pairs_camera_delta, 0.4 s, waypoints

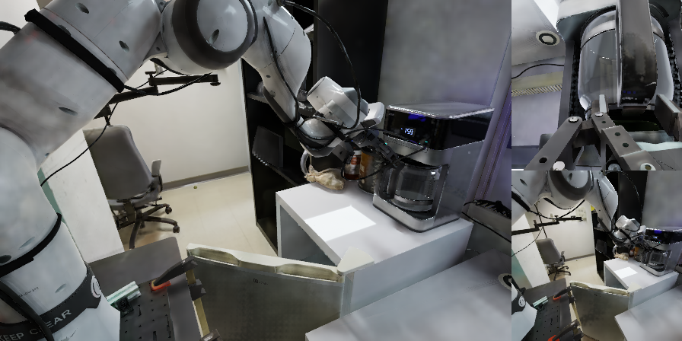R 423 -33 781, 76 57 30, -7 -40 92, 50. Camera 528, -7 -91 -41

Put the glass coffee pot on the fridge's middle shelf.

position x=+6 y=+3 z=+7 rotation rx=+0.5 ry=+0.1 rz=+0.4 grip=+1
